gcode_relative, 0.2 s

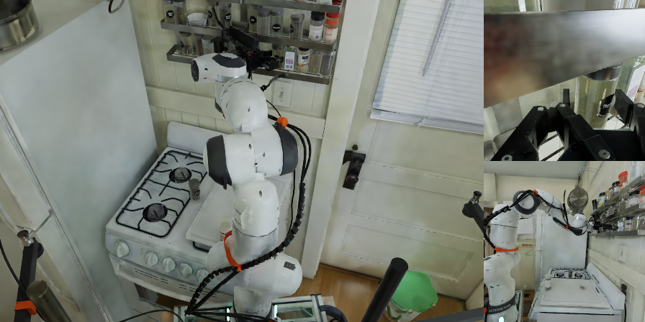R 710 -149 562, 54 -83 -16, -84 -55 0, 54. Camera -558 76 1236, 73 -6 -68, -8 -100 0

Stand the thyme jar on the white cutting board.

G91 G1 X0.4 Y0.0 Z0.0 A0.0 B0.0 C0.0 S54.4
